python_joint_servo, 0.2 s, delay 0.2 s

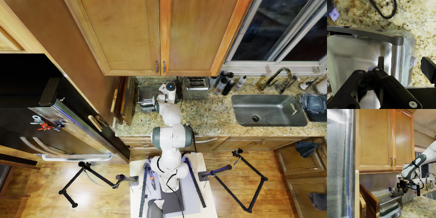R joints -21 5 13 -128 2 151 -101, 609 -85 238, 31 -1 -95, -95 1 -31, 56. Camera -121 54 1436, 46 -6 -89, -14 -99 0
arm.servo_j([-0.374, 0.086, 0.228, -2.230, 0.038, 2.636, -1.756])
arm.gripper.move(0.056)

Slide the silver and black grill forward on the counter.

arm.servo_j([-0.383, 0.092, 0.236, -2.224, 0.050, 2.634, -1.771])
